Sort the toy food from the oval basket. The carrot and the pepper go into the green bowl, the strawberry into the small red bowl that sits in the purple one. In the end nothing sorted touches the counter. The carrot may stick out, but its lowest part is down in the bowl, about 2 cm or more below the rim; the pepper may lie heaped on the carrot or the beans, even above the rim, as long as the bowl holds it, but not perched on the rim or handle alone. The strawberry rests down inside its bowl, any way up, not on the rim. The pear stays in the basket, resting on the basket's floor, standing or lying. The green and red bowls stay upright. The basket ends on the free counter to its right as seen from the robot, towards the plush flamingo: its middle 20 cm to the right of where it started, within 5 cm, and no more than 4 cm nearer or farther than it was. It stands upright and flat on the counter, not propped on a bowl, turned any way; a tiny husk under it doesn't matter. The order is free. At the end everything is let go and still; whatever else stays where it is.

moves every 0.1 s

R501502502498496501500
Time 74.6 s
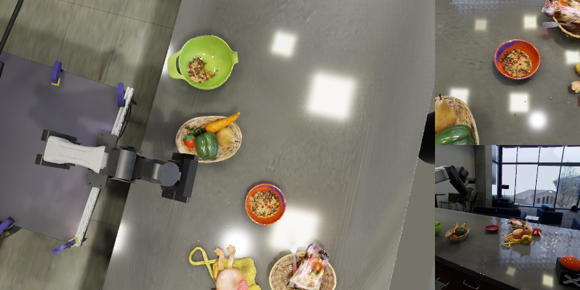C585 R483791252569570484478499402074

R501505505496492502500
R502508509492485504500
R502512512490480505500
R502516513488477507500
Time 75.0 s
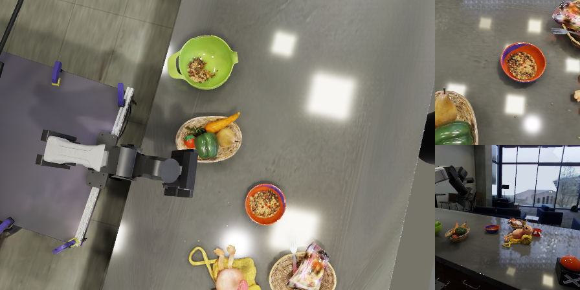C585 R484791254571570488490492401074

R501520513487476508500
R500523513487475509500
R500524512487475510500
R500523511487475510500
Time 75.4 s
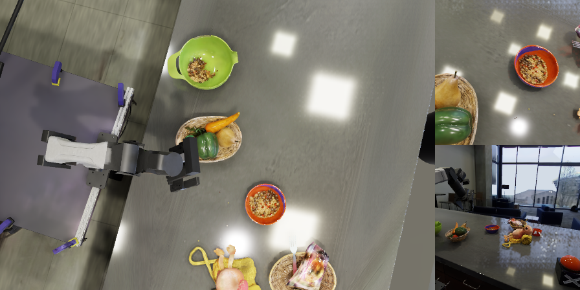C585 R485793258570572495513480403074

R500524511486475510500
R500528511486474512500
R499530511486474513500
R500530511486474513500
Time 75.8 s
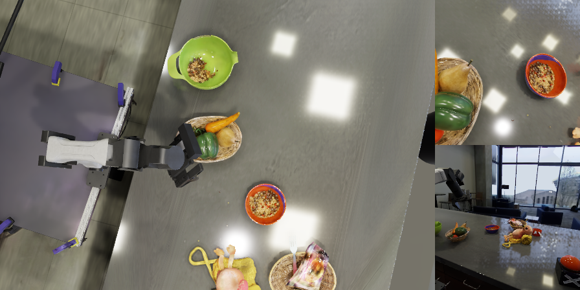C585 R485795262567574501536468413074

R502532511487475513500
R502533511487475514500
R502533510486475514500
R501532510486475514500
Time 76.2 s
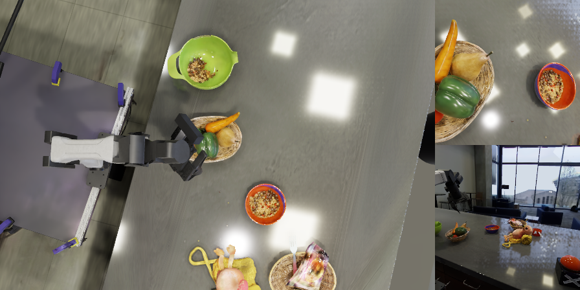C585 R486798265561579505557460428074

R501531510486474513500
R501531510486474513500
R501531510486475513500
R501531510486475513500
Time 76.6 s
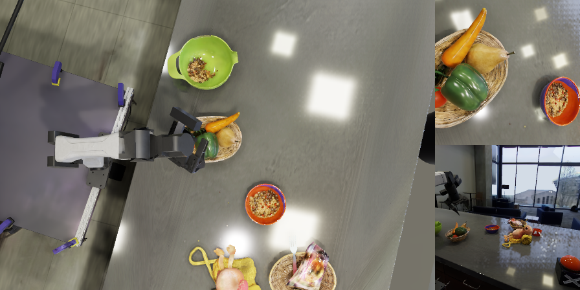C585 R487801268555583509574456450074

R501531509486475513500
R501531509485475513500
R501532509485475513500
R500532509485475513500
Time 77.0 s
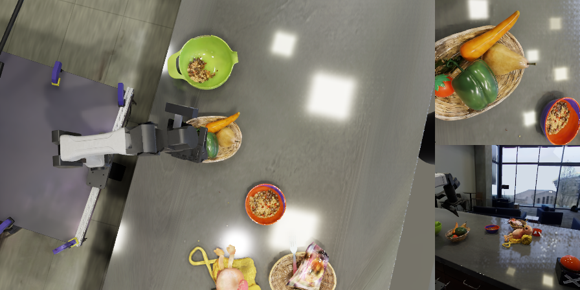C585 R487804273548587511586456475074

R499532507484475513500
R499532507483475513500
R500531507483476513500
R500532507483476513500
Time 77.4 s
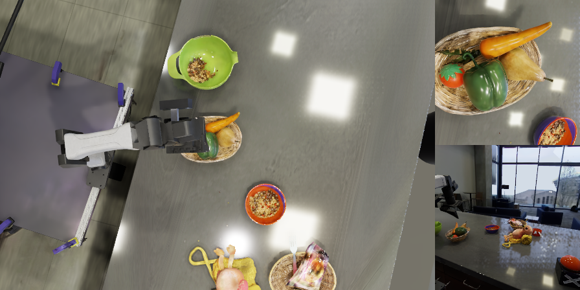C585 R488808276540591509591459502074

R500532506483476513500
R501538506484477513500
R501541506485479513500
R502540504487483512500
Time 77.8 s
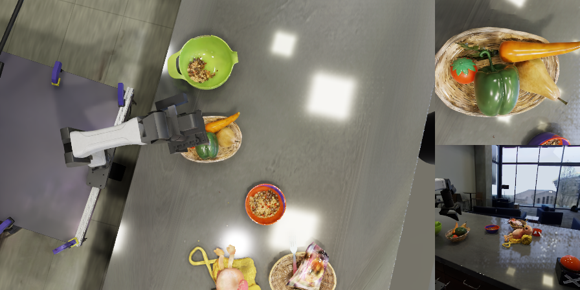C585 R488814279533594505591467526074

R503537502490488509500
R503533500493492507500
R501532499495495507500
R500530499495496507500
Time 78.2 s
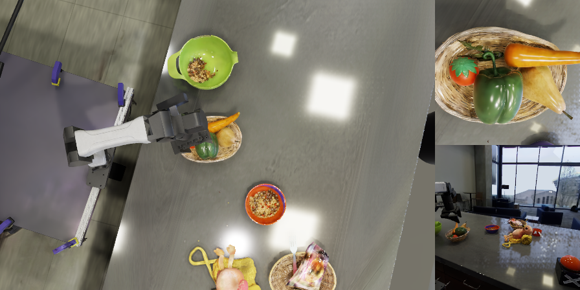C585 R490819280532595504589469533074

R499529499496497507500
R498529499496497507500
R498529499496498507500
R498529499496498507500
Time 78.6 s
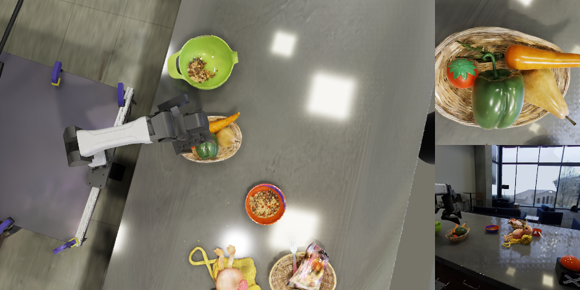C585 R491821280531595503589469534074

R497526499496498507500
R496524499496498507500
R496522499497498507500
R496521499497498507500
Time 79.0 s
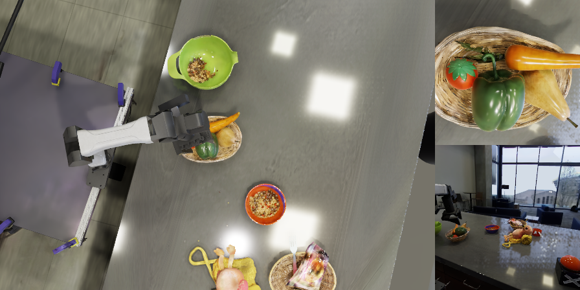C585 R491822280532595503589469535074

R496521499497498507500
R496521499497498507500
R497518499497499506500
R498510499498499504500
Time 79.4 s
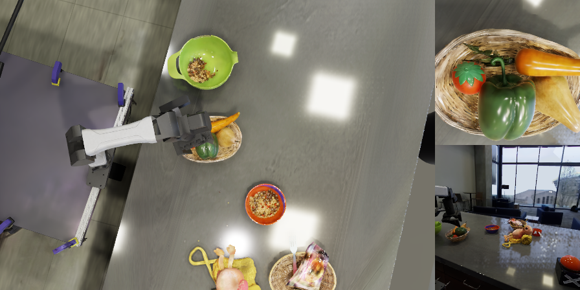C585 R490827280527596502590474536074

R499503499
hold
hold
R500511501
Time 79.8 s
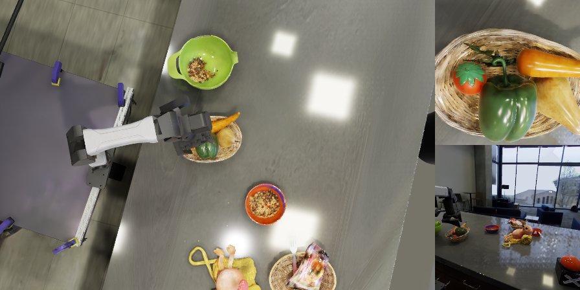C585 R491828280526597501590476537074

R502522503500499500500
R504529505
R503529505
R504525504500499499500
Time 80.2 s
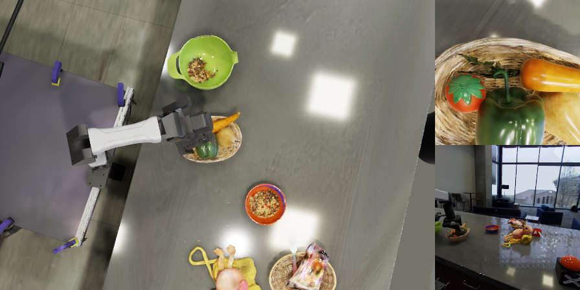C585 R492837281526596501589475538074

R504523502
R504519501
R505516501
R504513501
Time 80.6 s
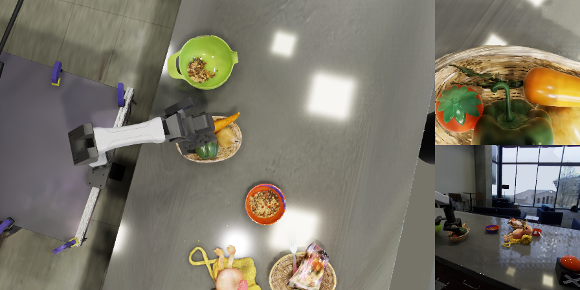C585 R493843281527596501589475538074

R503509500
R502508500
R502509500
R502511500
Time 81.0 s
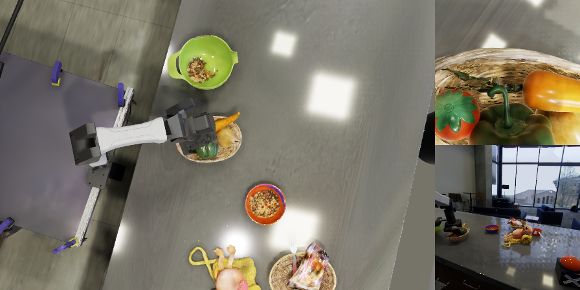C585 R494845281527596501589474539074

R502512500
R501511500
R500508499
R499506499
